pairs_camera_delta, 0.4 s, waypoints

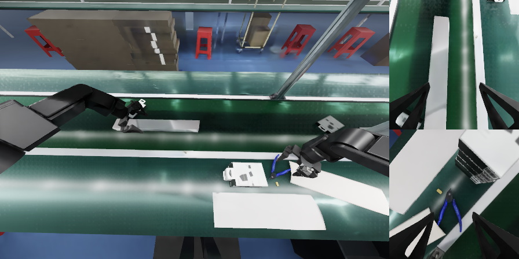R 407 165 481, -27 65 71, -64 -67 38, 74. L -255 -32 542, 57 42 71, 0 86 -51, 99. Base. Camera 590, 0 -51 -86

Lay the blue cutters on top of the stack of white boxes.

R: position x=+7 y=+26 z=+45 rotation rx=-0.7 ry=-0.9 rz=-1.5 grip=-1 | L: position x=+0 y=+0 z=+0 rotation rx=+0.0 ry=+0.1 rz=+0.1 grip=+1 | base forward=+0 left=+0 turn_left=+0.0
